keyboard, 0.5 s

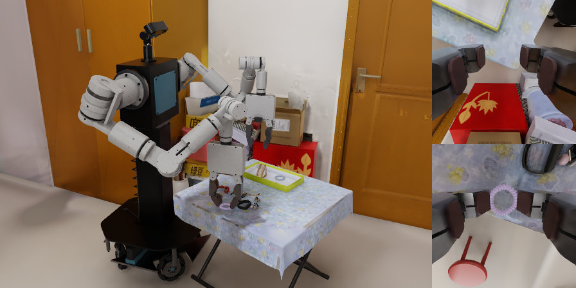R 44 843 1542, 2 100 -1, 92 -2 -38, 37. L 231 762 2062, 0 100 0, -93 0 36, 71. Camera 873, 0 34 94, 100 0 0

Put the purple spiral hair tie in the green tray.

R> d2 r21 w3 l2 x1 L> x1
